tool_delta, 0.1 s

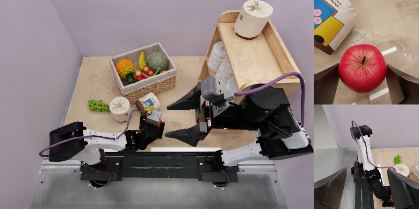R 31 401 176, -100 2 7, 7 0 100, 70. L -14 856 353, 35 43 83, 93 -2 -38, 73. Camera 945, 0 88 48, 100 0 0

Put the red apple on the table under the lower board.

R500500500500500500499 L526560536476492494460
